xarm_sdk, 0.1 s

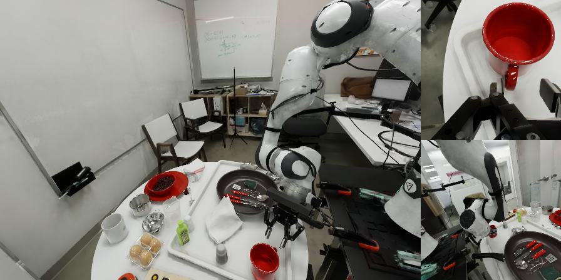R 361 53 81, 29 54 -79, 89 -46 1, 48. Camera 418 462 681, 30 -84 -45, -95 -30 -9
arm.set_servo_cartesian([360.8, 53.4, 80.6, 179.2, -37.9, 63.0])
arm.set_gripper_position(462)

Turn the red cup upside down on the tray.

arm.set_servo_cartesian([363.9, 62.9, 60.4, 179.9, -37.8, 62.5])
arm.set_gripper_position(460)
